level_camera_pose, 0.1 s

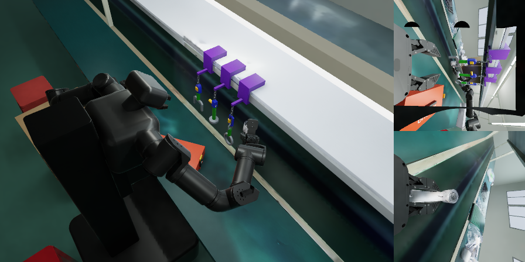R 274 1234 1032, 9 60 79, 99 5 -15, 33. L -162 1099 1154, 95 26 -18, -19 0 -98, 60. Camera 1292, 0 76 65, 100 1 0
R568809508509560579599505485033 L460775538595526482481500402060

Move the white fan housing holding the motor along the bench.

R568811512511559580599503485000 L460775538595526482481500402061
